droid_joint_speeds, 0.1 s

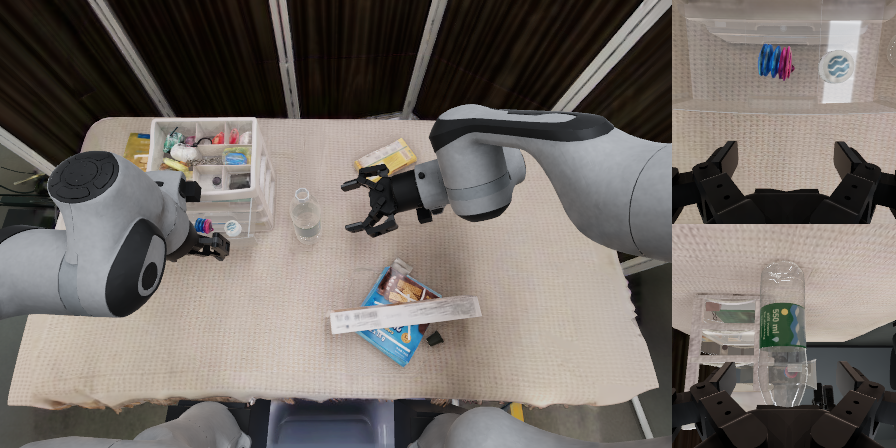R joints -49 28 55 -134 57 128 -4, 460 -18 152, -12 90 -42, -99 -13 0, 85. L joints -1 -31 3 -166 3 137 -49, 333 261 187, 3 1 -100, 7 -100 -1, 80. Camera 150 -12 841, 37 2 -93, 5 -100 0

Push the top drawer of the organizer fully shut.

[0.00, 0.00, 0.00, 0.00, 0.00, 0.00, 0.00, 0.00, 0.01, 0.24, 0.00, -0.06, 0.01, 0.53, -0.01, 0.06]
